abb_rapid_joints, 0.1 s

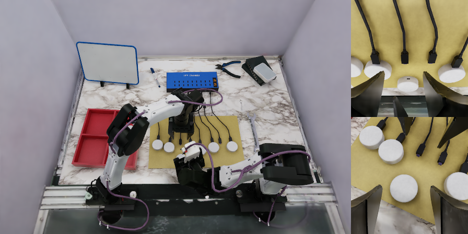R joints 85 93 30 20 54 36, 142 5 57, 84 37 -40, 41 -91 0, 73. L joints -47 120 92 -60 -2 -46, 250 17 53, 5 1 -100, -2 -100 -1, 57. Camera -162 41 962, 49 0 -87, -1 -100 0
T_ROB_R: MoveAbsJ [85.2,93.1,30.1,20.4,54.4,36.4], vmax, fine, tool0;
T_ROB_R: g_MoveTo 73.0;
T_ROB_L: MoveAbsJ [-46.8,120.2,92.2,-60.1,-1.7,-45.6], vmax, fine, tool0;
T_ROB_L: g_MoveTo 56.5;

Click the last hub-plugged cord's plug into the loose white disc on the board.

T_ROB_R: MoveAbsJ [83.2,98.7,28.4,29.3,51.6,32.9], vmax, fine, tool0;
T_ROB_L: MoveAbsJ [-47.2,120.7,88.9,-56.6,-2.1,-45.5], vmax, fine, tool0;
T_ROB_L: g_MoveTo 36.2;
